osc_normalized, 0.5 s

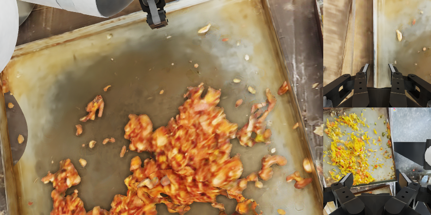R 332 -285 324, 0 0 -100, -100 3 0, 85. L 639 171 42, -3 0 -100, -96 -28 2, 35. Camera 284 34 754, 26 16 -95, 4 -99 -16

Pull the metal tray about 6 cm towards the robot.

[0.000, 0.000, 0.000, 0.000, 0.000, 0.000, -1.00, -0.003, 0.000, 0.014, 0.010, 0.008, 0.001, 0.99]
